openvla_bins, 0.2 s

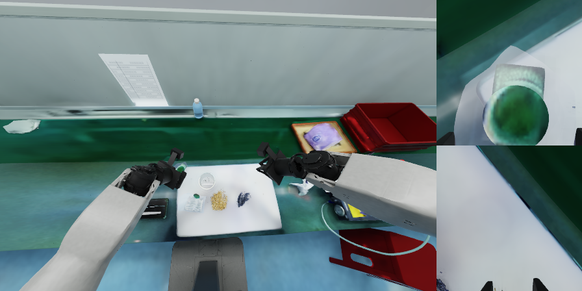R 170 87 507, -44 15 89, 59 -70 41, 24. L -179 119 551, 15 12 98, 88 43 -19, 73. Base. Camera 609, 4 -48 -88

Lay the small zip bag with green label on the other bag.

128 128 128 128 128 128 68 136 157 114 129 125 128 196 128 128 128
